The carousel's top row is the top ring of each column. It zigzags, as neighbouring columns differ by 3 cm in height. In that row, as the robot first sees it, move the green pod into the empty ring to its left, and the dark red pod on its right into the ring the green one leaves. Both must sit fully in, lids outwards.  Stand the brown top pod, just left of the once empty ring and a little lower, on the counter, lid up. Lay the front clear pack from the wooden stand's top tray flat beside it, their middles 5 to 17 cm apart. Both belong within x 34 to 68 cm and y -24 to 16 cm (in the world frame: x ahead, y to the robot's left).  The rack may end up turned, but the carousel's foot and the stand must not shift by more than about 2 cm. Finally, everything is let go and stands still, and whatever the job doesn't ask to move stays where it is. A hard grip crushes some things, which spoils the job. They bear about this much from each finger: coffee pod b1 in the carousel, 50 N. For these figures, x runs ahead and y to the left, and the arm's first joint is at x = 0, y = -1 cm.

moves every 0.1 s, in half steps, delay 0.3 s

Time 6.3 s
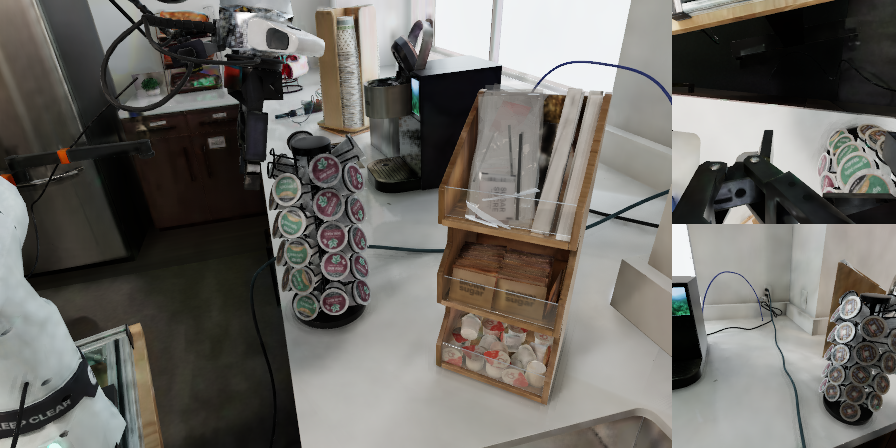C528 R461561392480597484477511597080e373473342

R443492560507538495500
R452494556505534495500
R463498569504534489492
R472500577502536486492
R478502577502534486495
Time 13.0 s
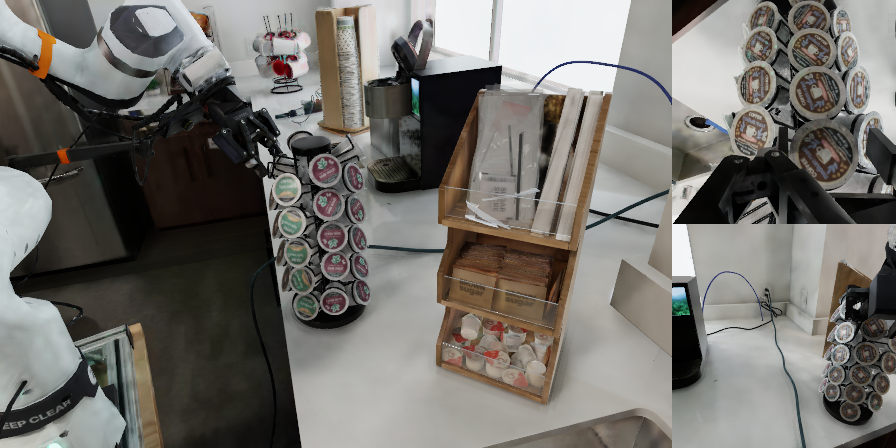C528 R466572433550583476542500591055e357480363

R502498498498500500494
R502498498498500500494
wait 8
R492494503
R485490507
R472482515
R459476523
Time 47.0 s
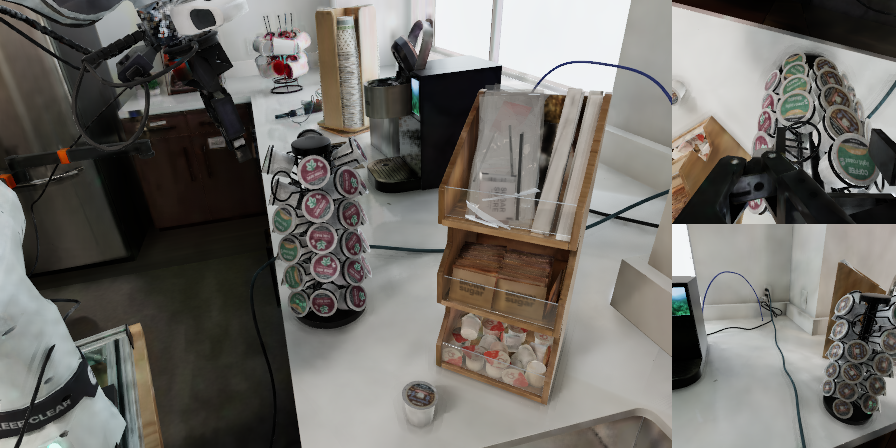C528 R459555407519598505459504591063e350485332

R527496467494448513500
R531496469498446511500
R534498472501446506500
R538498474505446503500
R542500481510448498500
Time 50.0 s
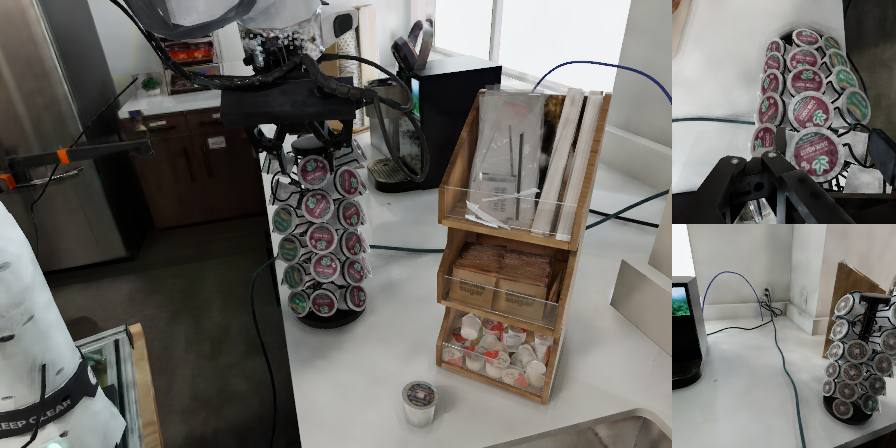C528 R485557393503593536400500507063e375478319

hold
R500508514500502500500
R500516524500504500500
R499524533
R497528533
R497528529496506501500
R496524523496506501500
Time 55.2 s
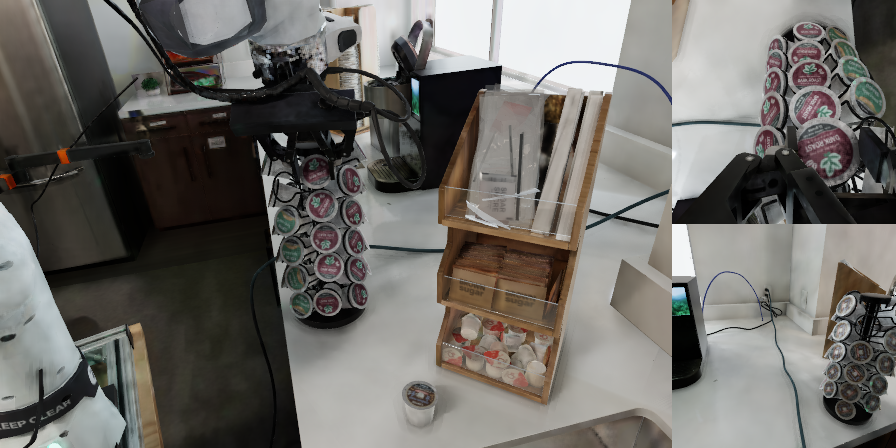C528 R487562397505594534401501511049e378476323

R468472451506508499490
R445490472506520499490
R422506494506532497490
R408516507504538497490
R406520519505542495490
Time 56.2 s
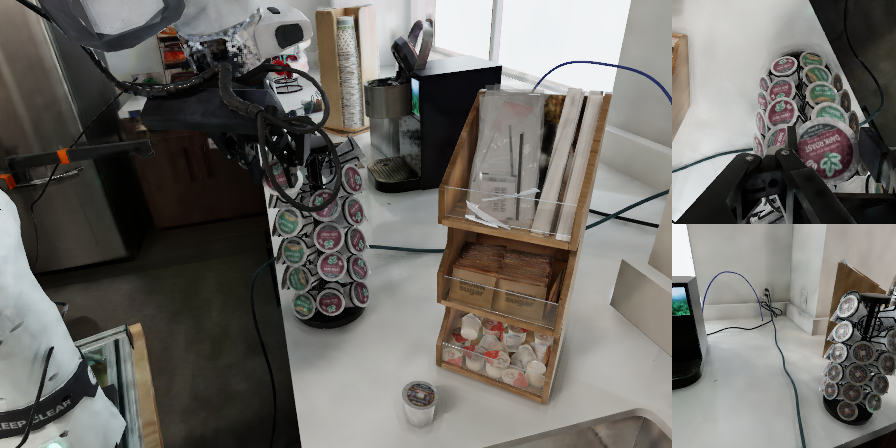C528 R473558387511595530408499538049e357486318

R471510531509520494490
R476510528509518494490
R482508527509516494490
R484508527510516496490
R484508527510514496490
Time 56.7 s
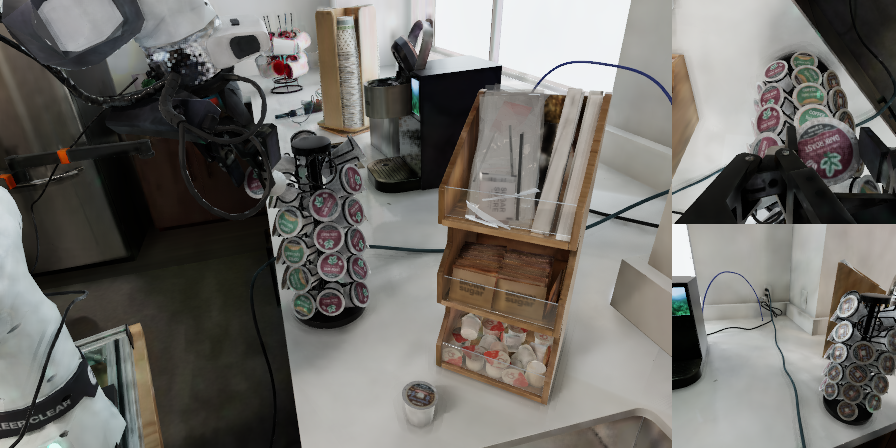C528 R466561391518595527415501552049e347492318

R486508525510514496490
R486508525509514494490
R486506525509512494490
R489506520509510494490
R492504513510506496490
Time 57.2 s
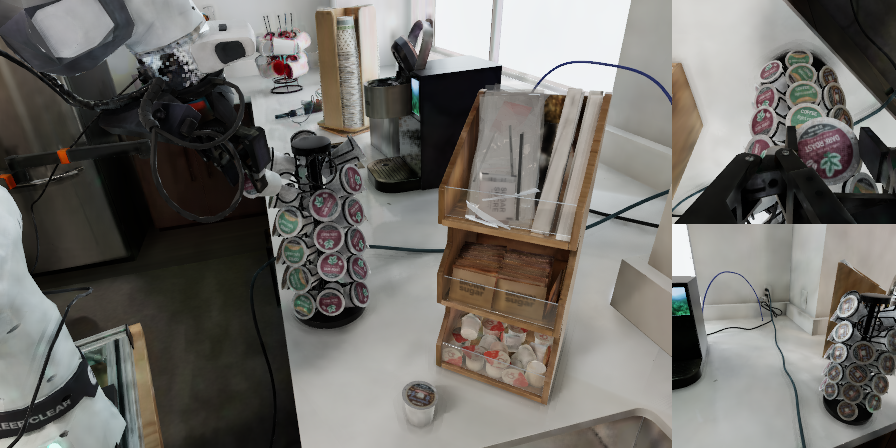C528 R463562394520595525420501560049e345494318

R496502511510504496490
R498502511510502496490
R500502510508500497490
R500502510508500497490
R499502506506500497490
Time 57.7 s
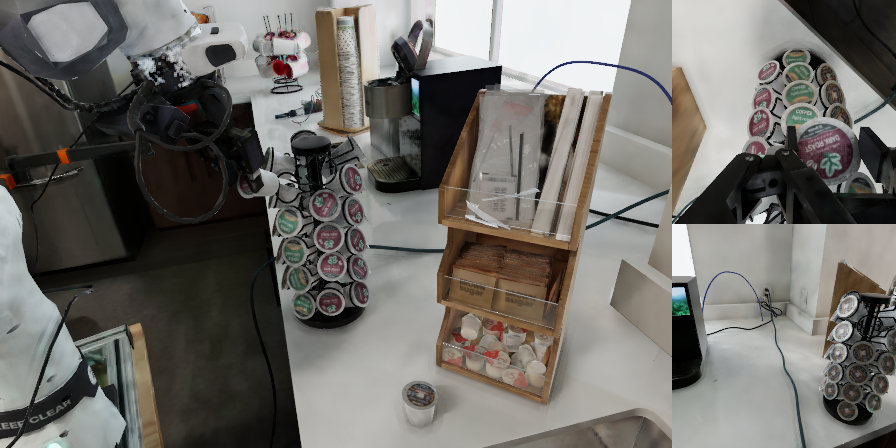C528 R461562395522594525423502563049e343495318

R499500504
hold
hold
hold
hold
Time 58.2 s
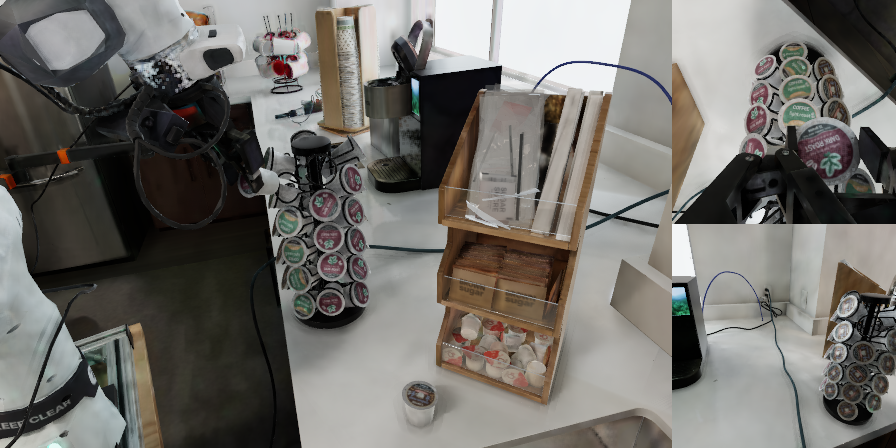C528 R461563396524593527424500564049e342496318

hold
hold
hold
hold
R509502492500490500490
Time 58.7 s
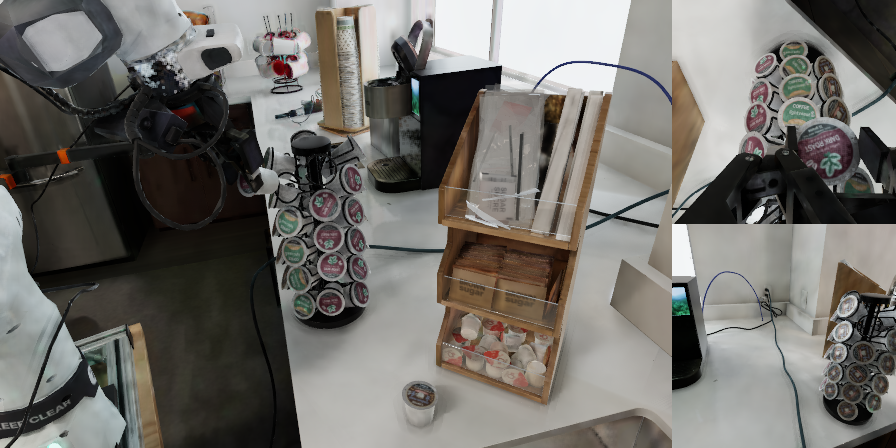C528 R461562396524593528423501564049e342497318

R516502485500480500490
R527504481500472502490
R535504480501470504490
R538508494499478504490
R536510508496486503490
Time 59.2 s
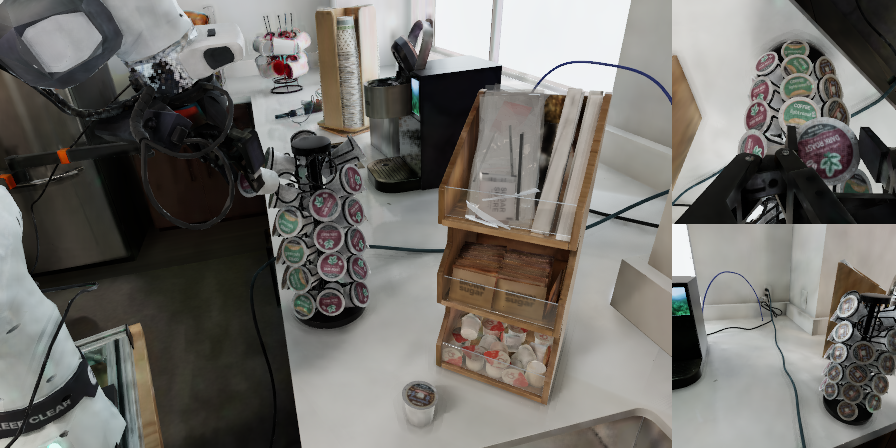C528 R462562395523593529420502559049e342496318

R527510516496492503490
R522512521496496503490
R518510521
R518508521
R513504518
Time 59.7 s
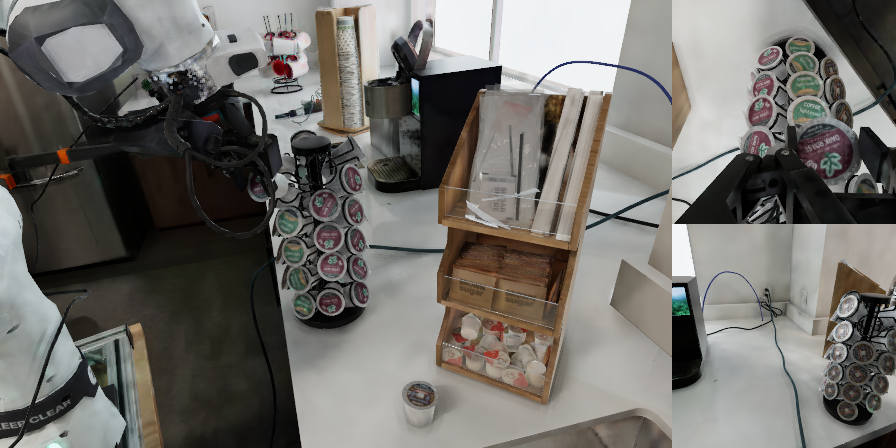C528 R466564394520592533414501551049e347492318

R513502520
R513502520
R514504524
R511502520
R509502519
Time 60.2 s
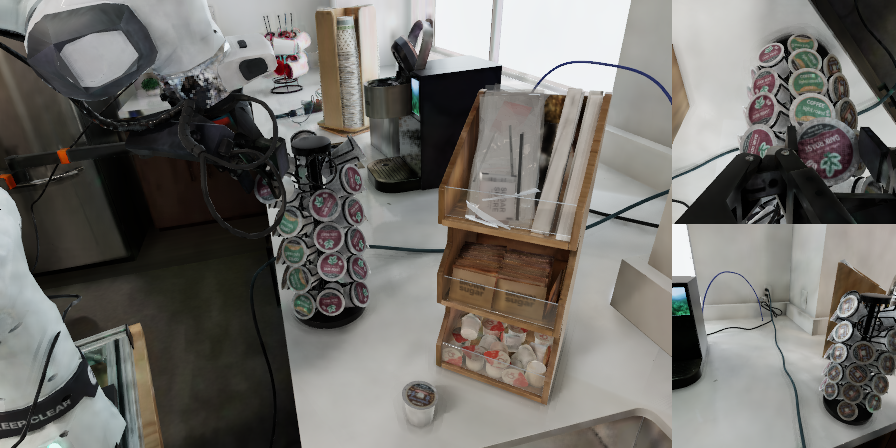C528 R468566396520592532414501550049e351489319

R507498515
R504496513
R504496513
R504496512
R504498510
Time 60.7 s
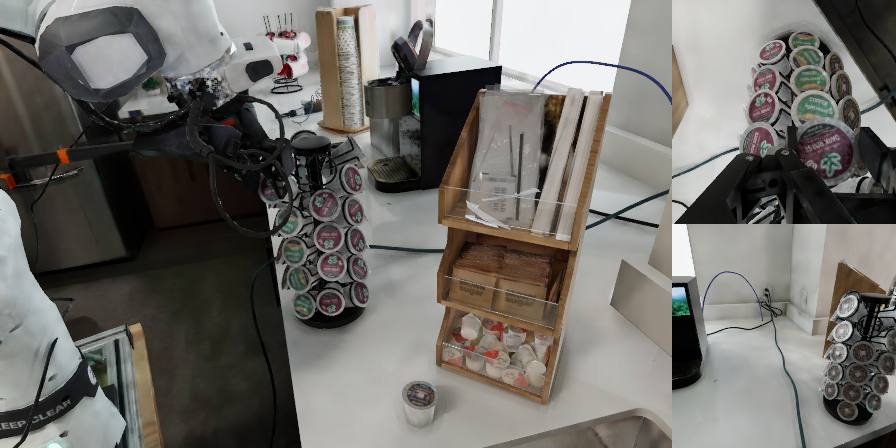C528 R469567398520593532413501550049e353487320

R503498506
hold
hold
R501500496
R499500496
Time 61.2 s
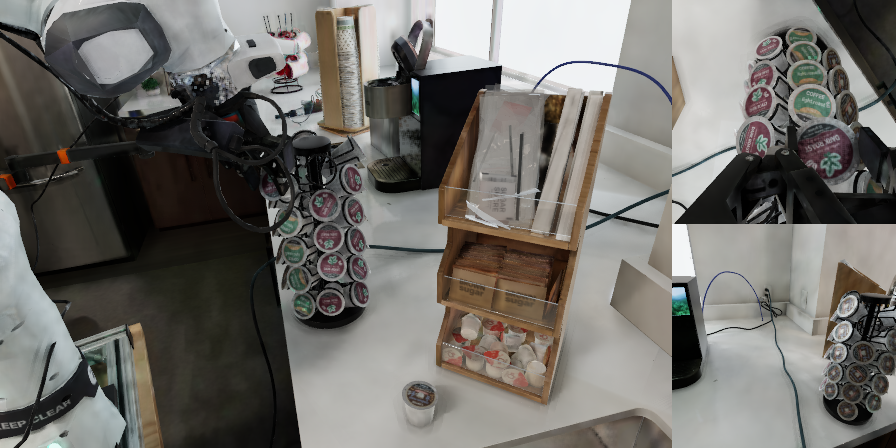C528 R469566400519593532413500550049e355486320

hold
hold
hold
R501506508
R502512514500502500490
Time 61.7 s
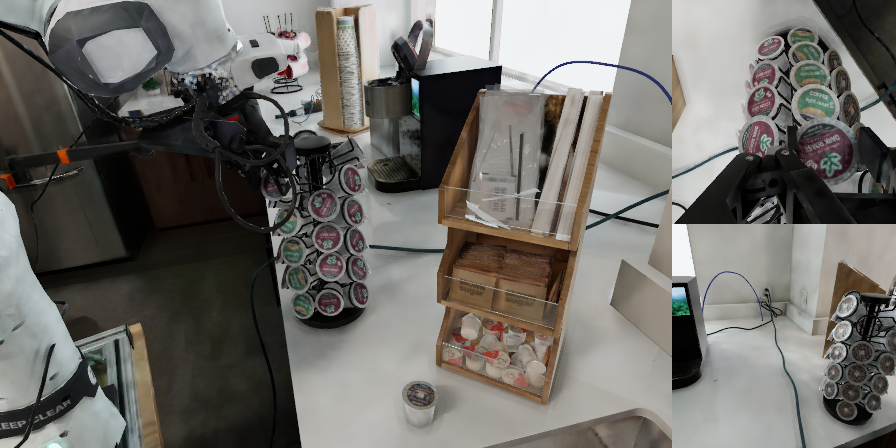C528 R470566399519593532414500550049e356485320

R505516519500504500490
R507518519
R509518519
R509518519
R509518519
R507514515
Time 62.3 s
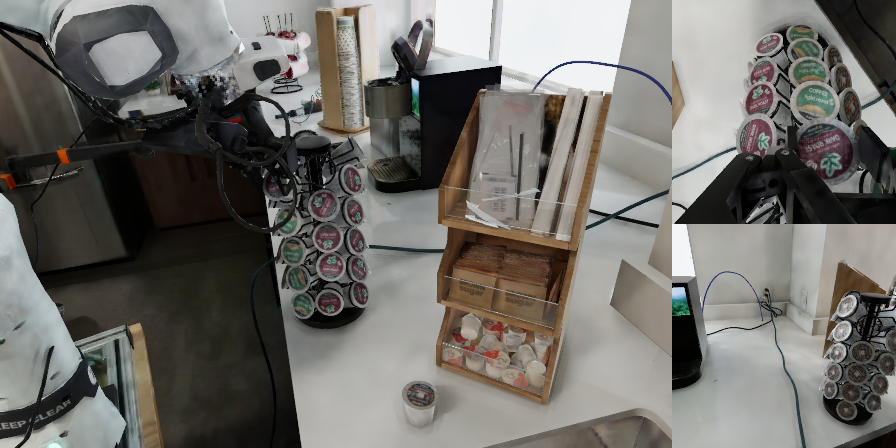C528 R470567401519593532414500551049e358484320

R505510515
R504508513
R504504512
R504504512
R502502510
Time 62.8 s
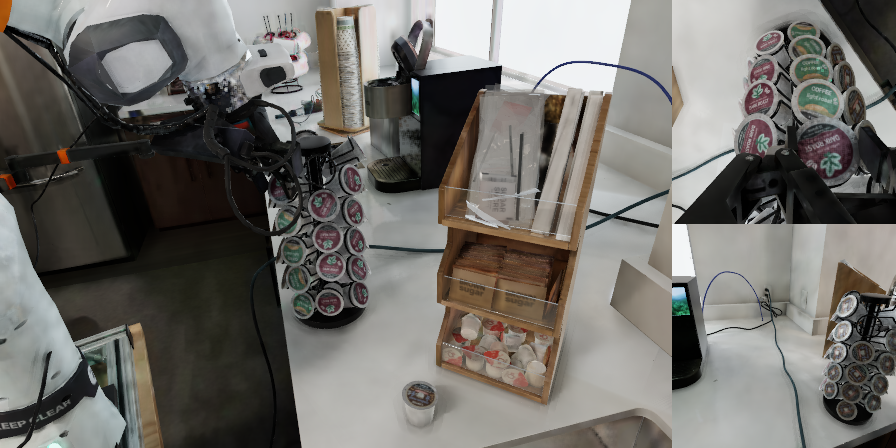C528 R471570403519593531414500551049e361482321

R502502510
R501502508
R501500508
R501502506
R501500504
hold
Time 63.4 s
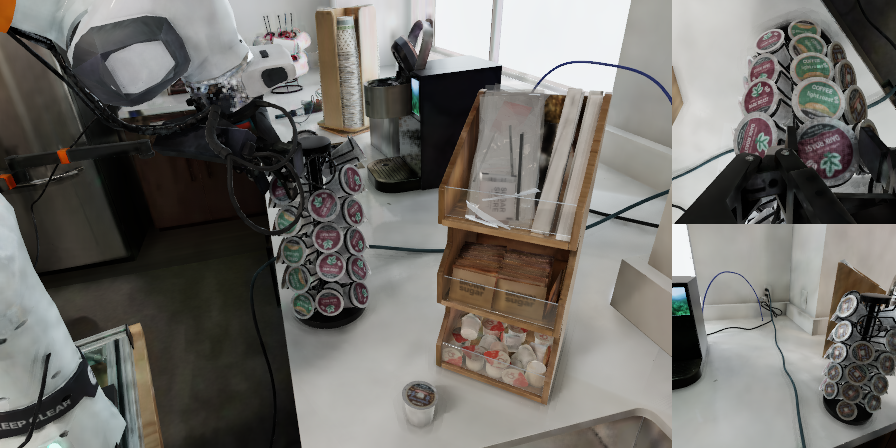C528 R472570404519593531414500551049e362482322

hold
hold
hold
hold
hold
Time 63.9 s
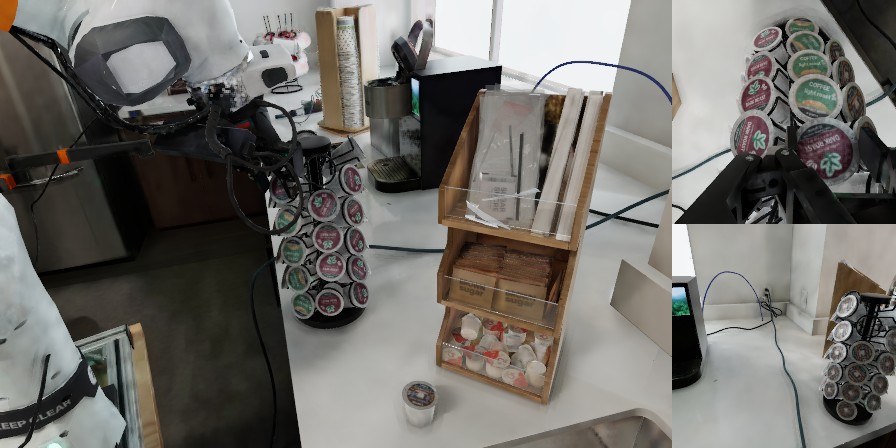C528 R472570405519593532414500552049e362481322

hold
R500500498500500500514
R500500498500500500514
R500500498500500500514
R500500498500500498505
hold
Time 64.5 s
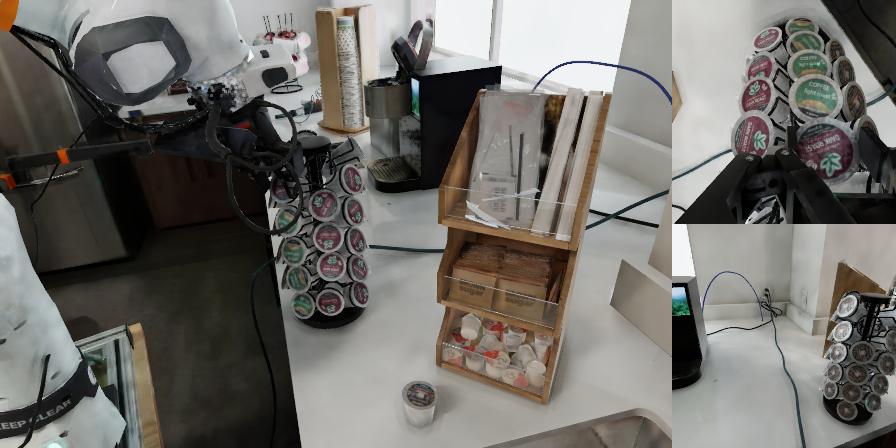C528 R472570405519593531415500552053e362481323

hold
hold
hold
hold
hold
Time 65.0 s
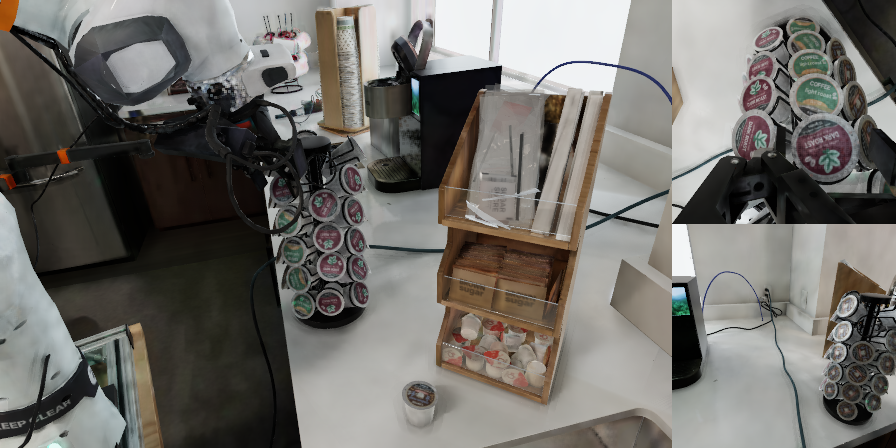C528 R472570405520593531415500552063e361482323

hold
R492492491
R489482484
R481448457498500500500
R473420433
R498414425495500505500
R527420431493502505500
R549440439491502508500
R569458448487502510500
R582470454484502515500
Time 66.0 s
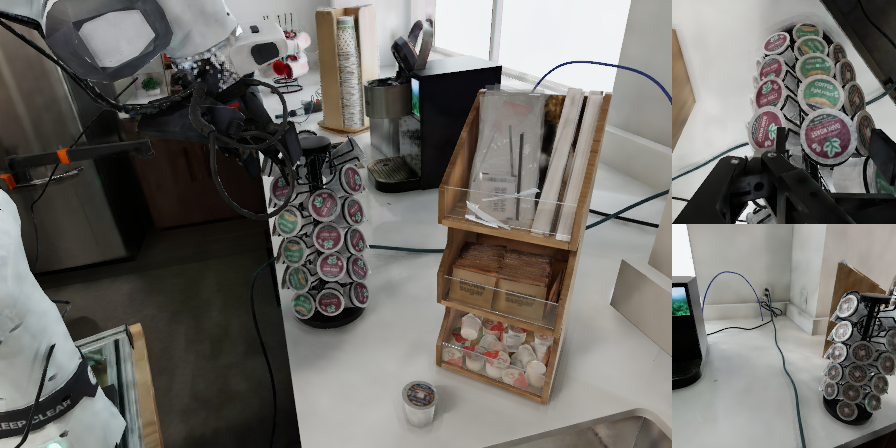C528 R471563399520593531415501553063e355485321

R591476459482502515500
R597478462484502515500
R601480461486500514500
R599480462488500514500
R601482461493498509500
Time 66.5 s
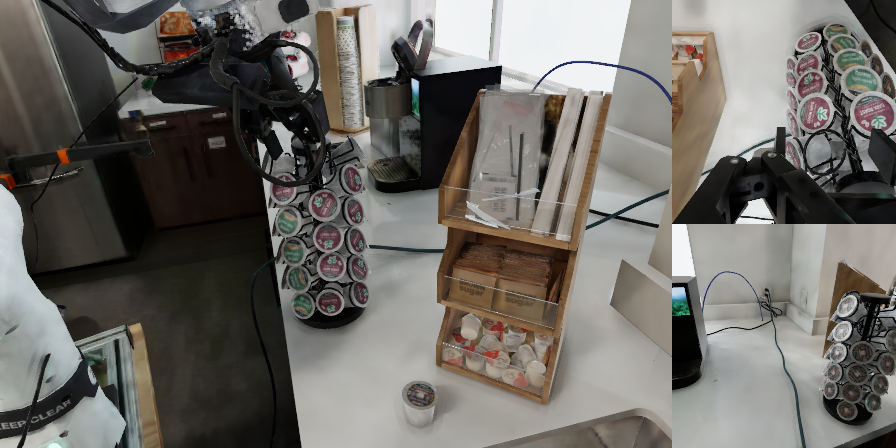C528 R483552390520594527417502555063e360481325

R601484463497496507500
R600484466499494504500
R601488471506490501500
R602488481514488498500
R603492487517486495500
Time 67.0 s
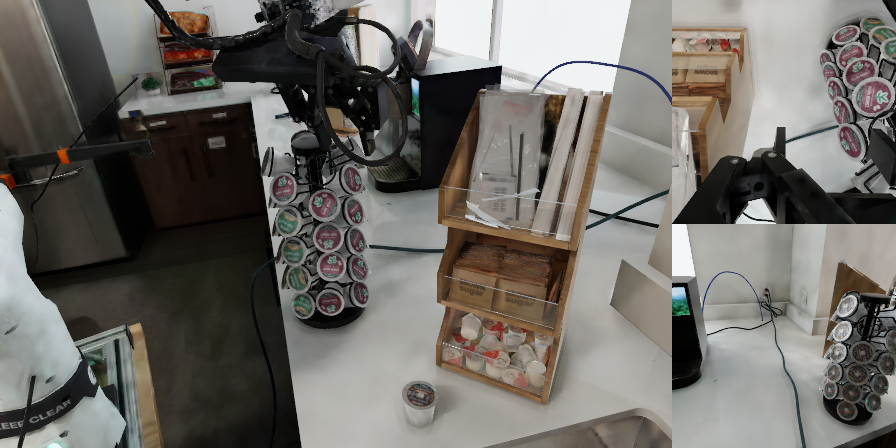C528 R501549384519595525417502555063e375474331

R608494491523484492506
R611498494524484488506
R603498495524484488505
R605500495524484488500
R603500495524484486500
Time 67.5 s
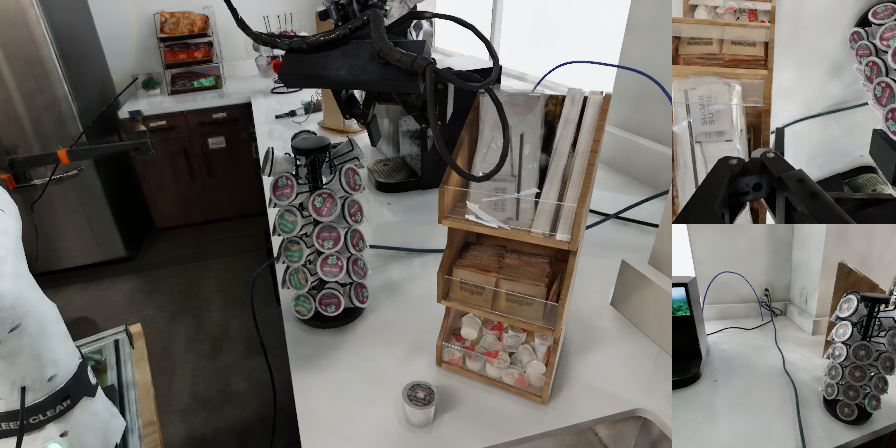C528 R518547380520591536413500549067e387472334

R598498494520486487500
R577500498513488492500
R565500500511490494504
R554498505510488496500
R547496504510488496500
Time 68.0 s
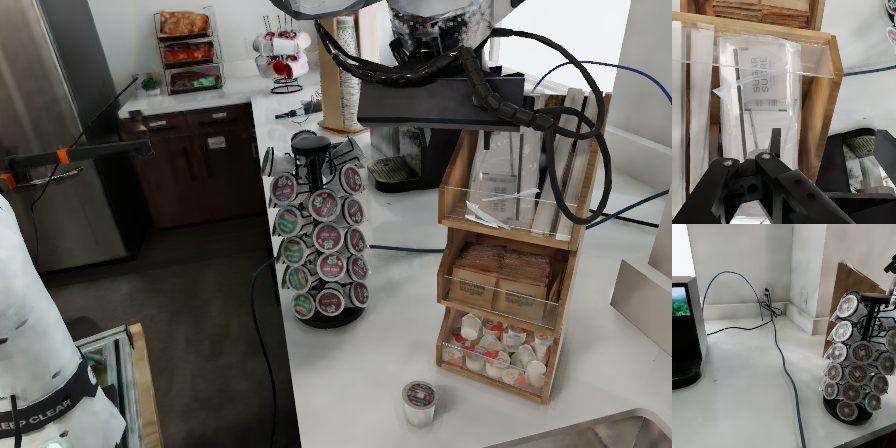C528 R534547377525581553409501541069e400471338

R541496501510490498500
R535496502508490499500
R529496503508492501500
R527496504506492501500
R525496504506492501500
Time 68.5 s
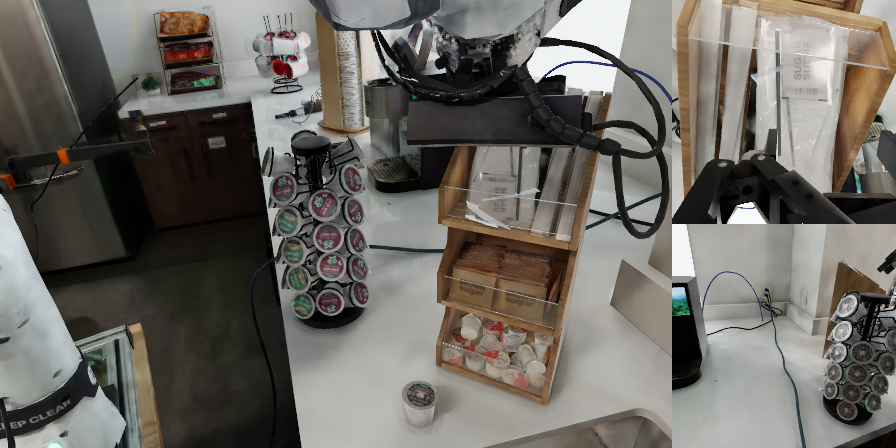C528 R543547377527576559407504538074e408472343

R523496502506492501500
R518496501504492501500
R512498502502494502500
R509496503500494502500
R505496503
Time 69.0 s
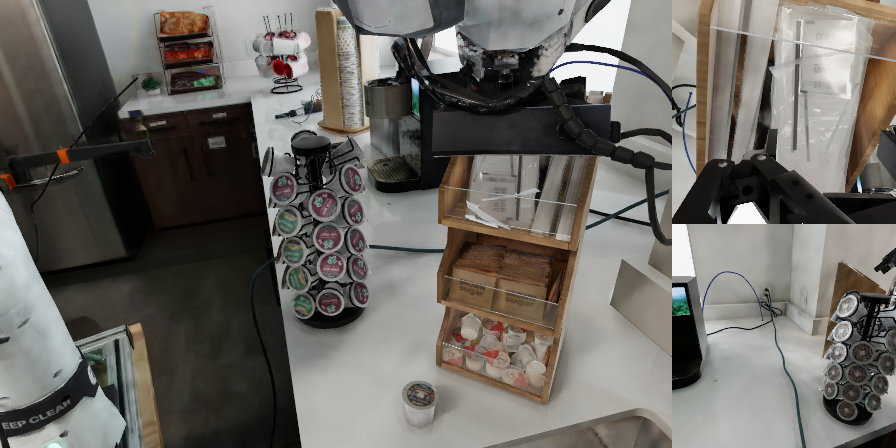C528 R547547377527573563407504535074e413473345

R502496502503496504500
R500496502503496504500
R500496502503496504500
hold
hold
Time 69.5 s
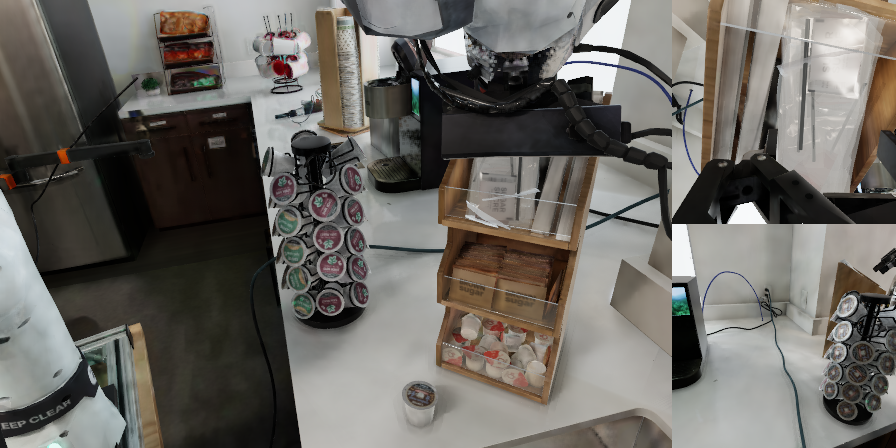C528 R548547377527572564406505534074e415473347

hold
hold
hold
hold
hold
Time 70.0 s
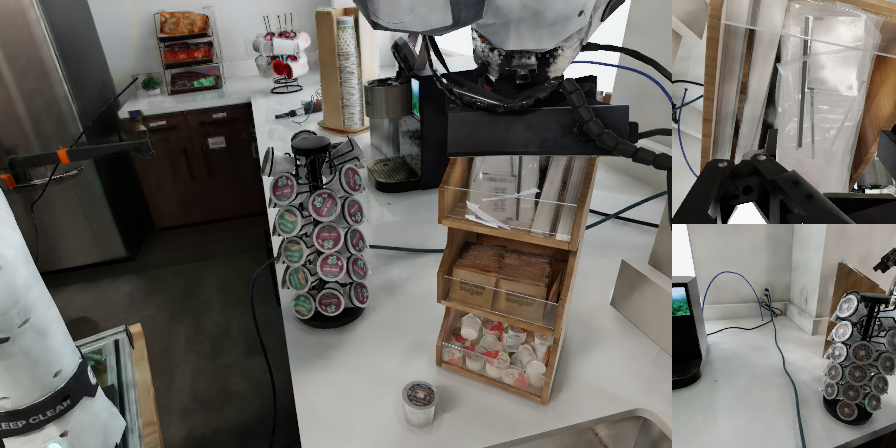C528 R548547377525572565406503533074e416473347

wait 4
R503504518500502500500
R507510533500504502500
R512516547500506502500
R516520548498510500500
R518522538496510501500
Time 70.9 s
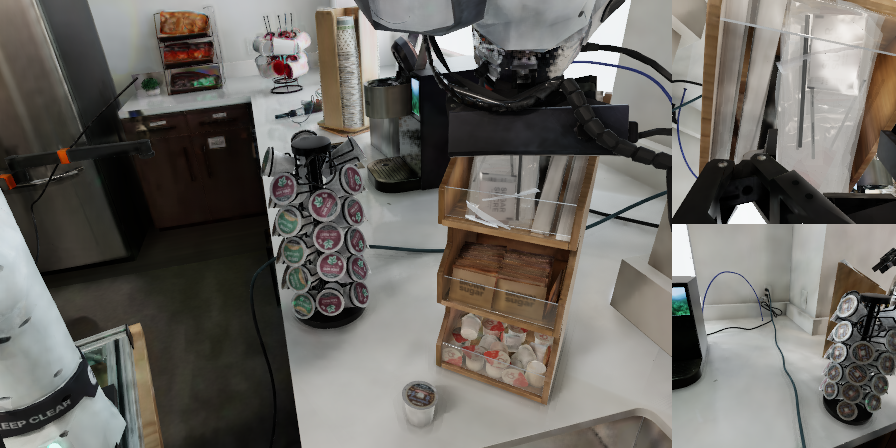C528 R548547377525572565406503533074e416473348

R517524530498510500500
R515526520498508500500
R514524514498508500500
R514524512498508500500
R512520510498506498500
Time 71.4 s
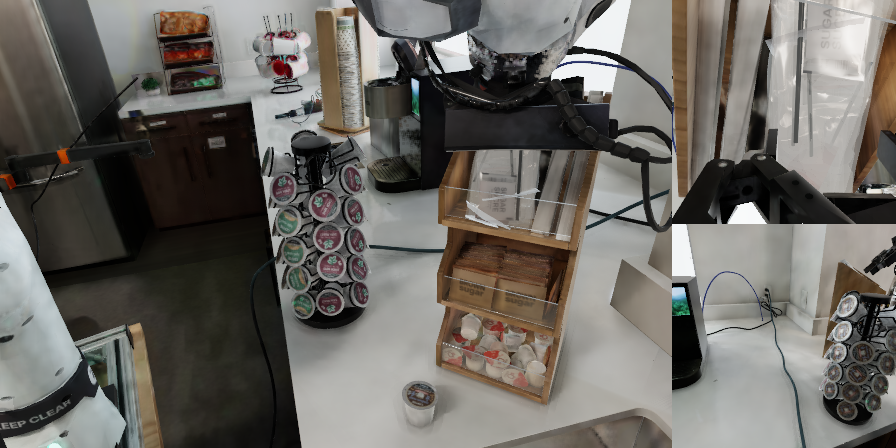C528 R550548385525572565406503533074e417474350

R512520510498506498500
R512520510498506498500
R512520510498506498500
R511516506497506496500
R511514502497504496500
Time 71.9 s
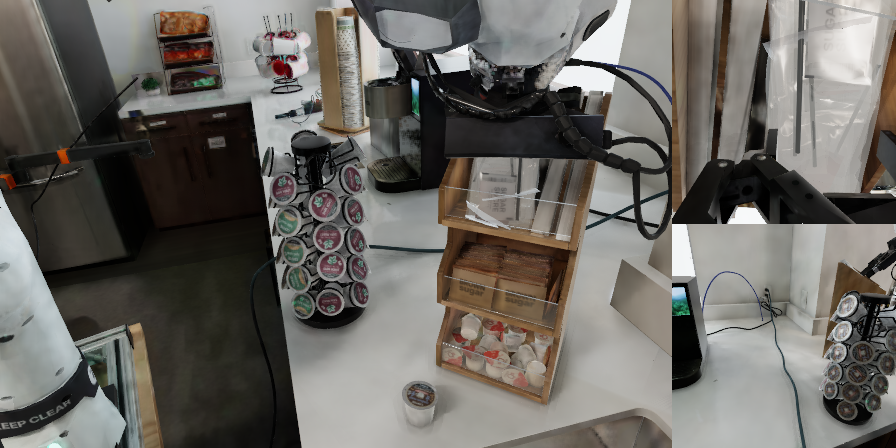C528 R551552388525572565406501534074e419474352

R508510501497504496500
R508508499
R506508499
R506508499
R504508499
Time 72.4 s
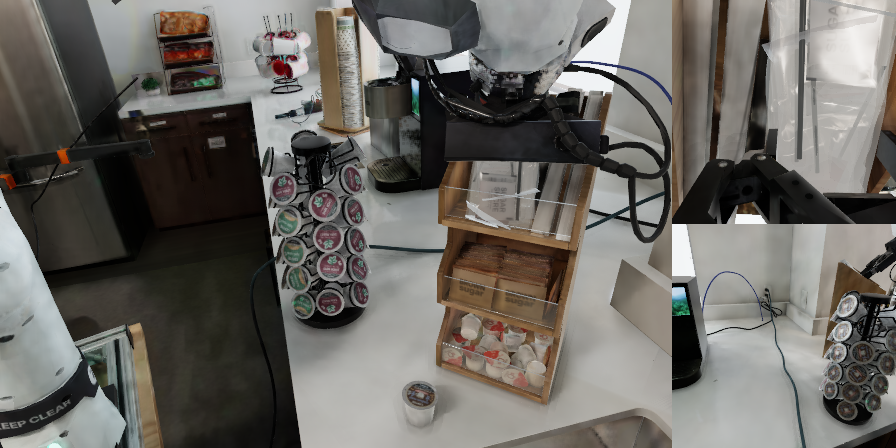C528 R551553389525572565406501535074e420475353

R502506500
R500504498
hold
hold
hold
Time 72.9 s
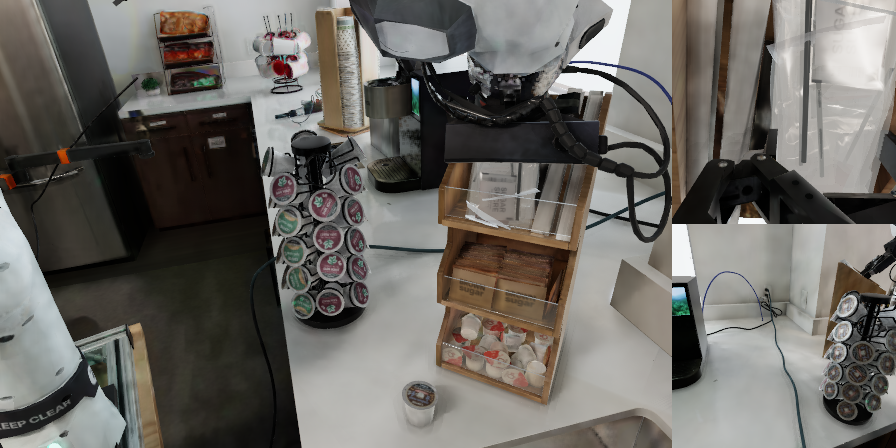C528 R552554389527572564407503536074e420475353

hold
hold
R498498502
hold
hold
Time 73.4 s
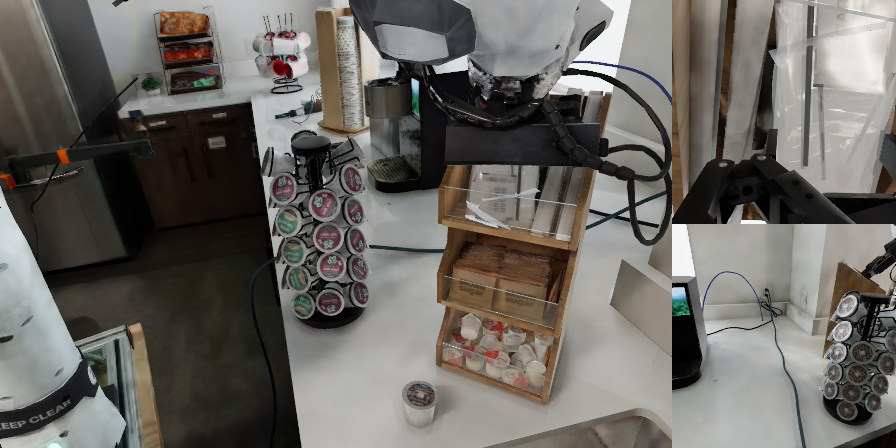C528 R552554389527572563407503536074e420475353

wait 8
R498496500
R498496498
R498496498
hold
hold
hold
R498502500498500502477
R498502500498500502477
R498502500498500502480
R498502500498500502490
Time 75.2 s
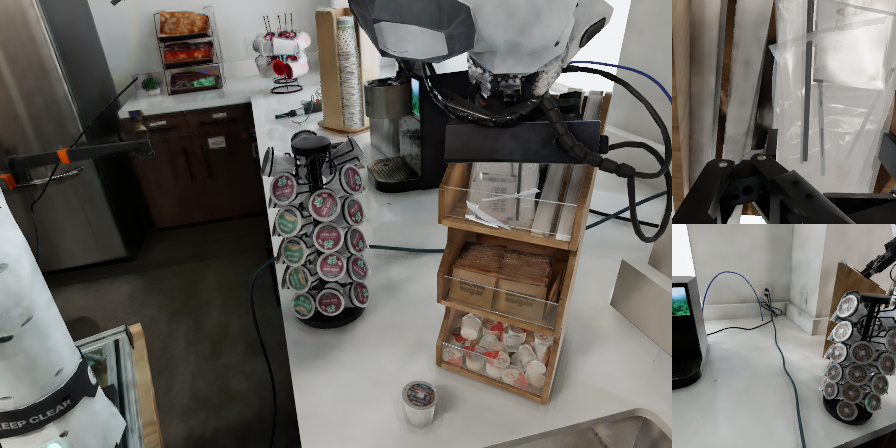C528 R552553389527572564407503536072e420475353

R498504500498500502492
R498504500498500502492
R498504500498500502493
R498504500
hold
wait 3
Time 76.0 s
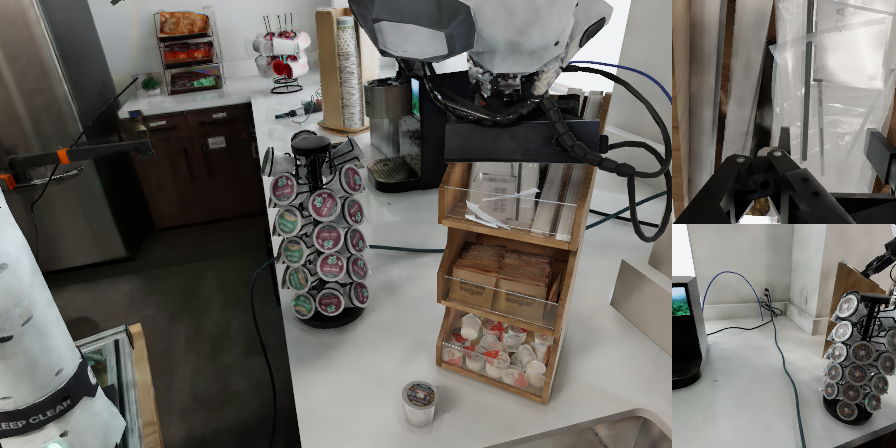C528 R552553389527572564407503536057e420475353

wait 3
R500488498
R500474500
R500446500
R500418500
R502392500
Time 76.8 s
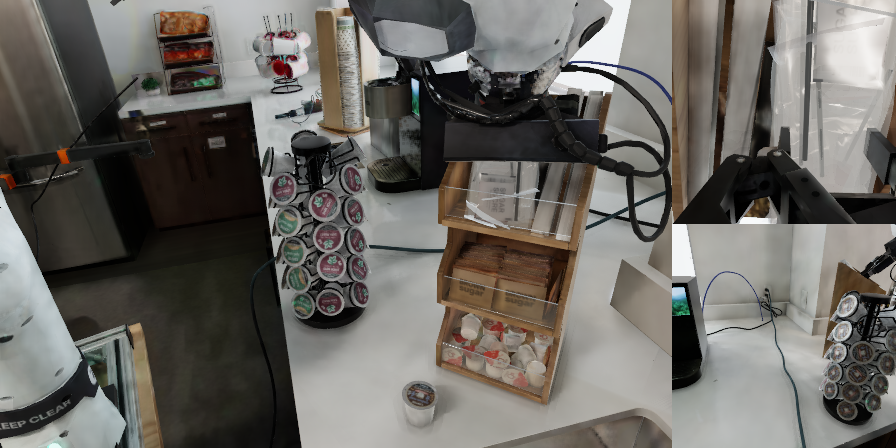C528 R552553389527573563407503536058e419475352

R504376499505500495490
R504402501505500495490
R504438499503500495490
R504470499
R506486501
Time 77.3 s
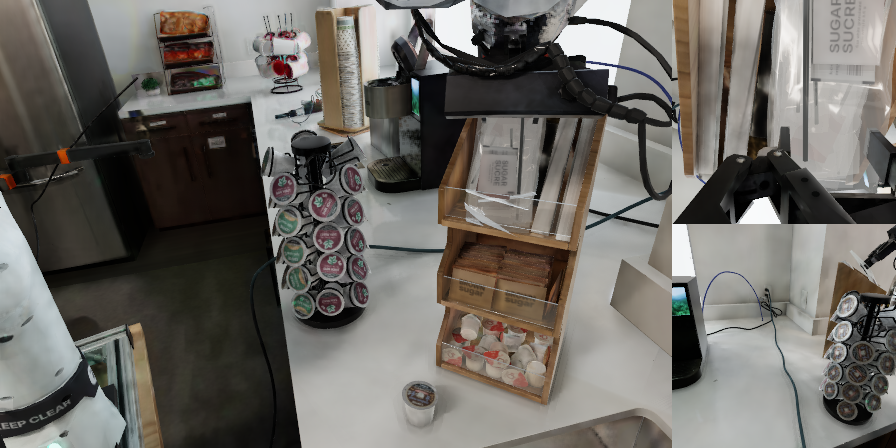C528 R552541389526574562407501537057e417474350

R507490503
R507488503
R507488503
R507490503
R506492501
R504496499
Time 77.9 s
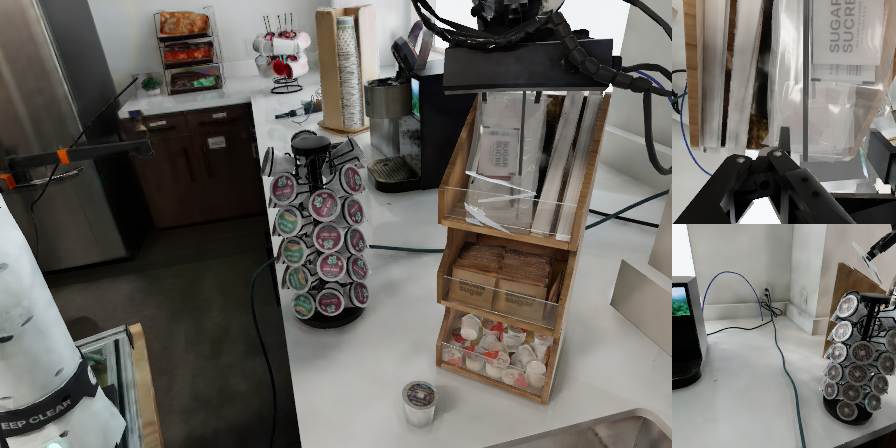C528 R551537388526573563407502537057e416473349

hold
hold
hold
hold
hold
